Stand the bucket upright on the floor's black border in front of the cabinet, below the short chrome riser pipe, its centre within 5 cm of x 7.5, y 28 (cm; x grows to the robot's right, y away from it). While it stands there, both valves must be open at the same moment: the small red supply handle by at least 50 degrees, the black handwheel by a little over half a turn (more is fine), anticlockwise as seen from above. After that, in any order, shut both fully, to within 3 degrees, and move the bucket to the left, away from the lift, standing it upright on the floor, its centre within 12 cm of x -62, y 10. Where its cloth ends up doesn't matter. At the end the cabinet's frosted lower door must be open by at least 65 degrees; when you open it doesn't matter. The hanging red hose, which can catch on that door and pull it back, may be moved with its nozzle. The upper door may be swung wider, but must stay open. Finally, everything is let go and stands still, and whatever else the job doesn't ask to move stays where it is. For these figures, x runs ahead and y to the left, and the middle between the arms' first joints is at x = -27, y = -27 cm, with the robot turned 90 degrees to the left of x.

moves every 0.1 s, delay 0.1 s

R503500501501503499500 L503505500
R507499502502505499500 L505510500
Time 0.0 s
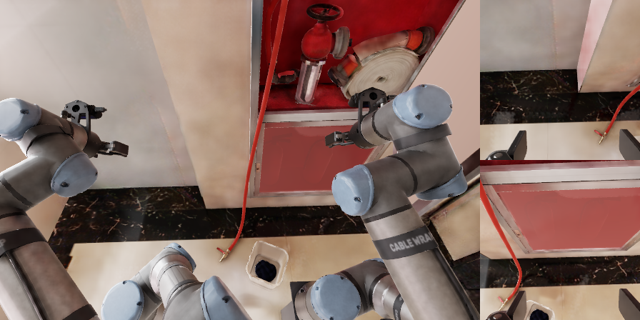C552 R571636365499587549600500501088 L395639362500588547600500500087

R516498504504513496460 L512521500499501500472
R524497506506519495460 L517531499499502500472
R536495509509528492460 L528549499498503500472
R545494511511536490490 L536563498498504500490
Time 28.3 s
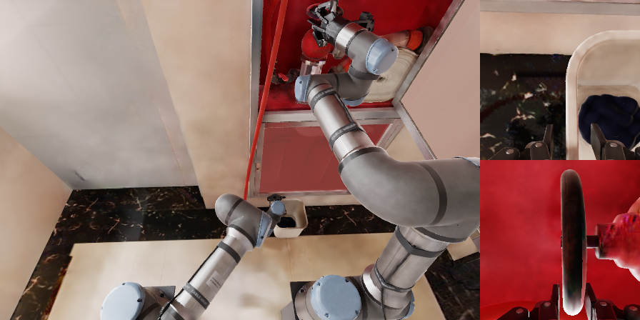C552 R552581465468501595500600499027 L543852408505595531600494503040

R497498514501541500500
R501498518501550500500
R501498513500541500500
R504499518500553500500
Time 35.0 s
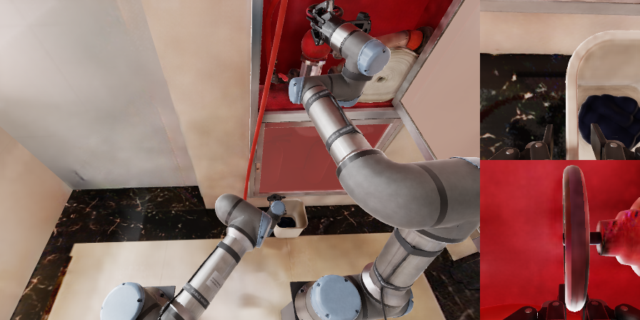C552 R551581465473500596500600500015 L543852408505595531600494503040

R501500517500544500490
R503500517500545500490
R504500517500545500490
R505500516500545500490
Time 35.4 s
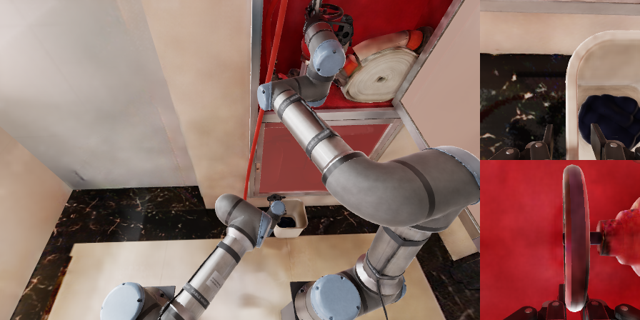C552 R551581470510500600500600500015 L543852408505595531600494503040

R506500515500544500490
R506500511500537500490
R505500508500530500490
R503500504500519500514
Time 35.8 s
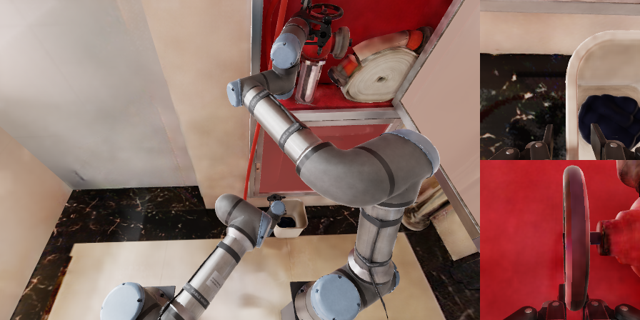C552 R553581474543500590500600500015 L543852408505595531600494503040

R501500502500512500512
R498500498500498500512
R496500495500487500512
R493500485500464500512
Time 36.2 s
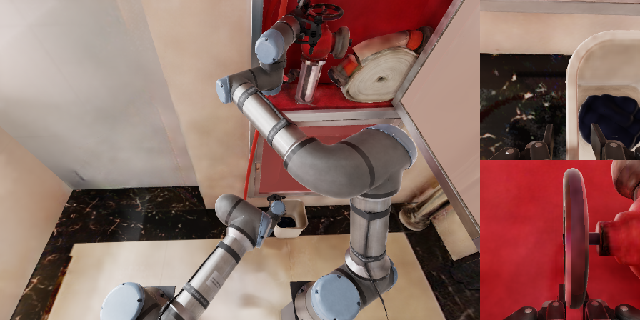C552 R552581474549500587501600499029 L543852408505595531600494503040

R494498478500449500500
R493499476500450500500
R495499472500444501500
R496499473500454501500
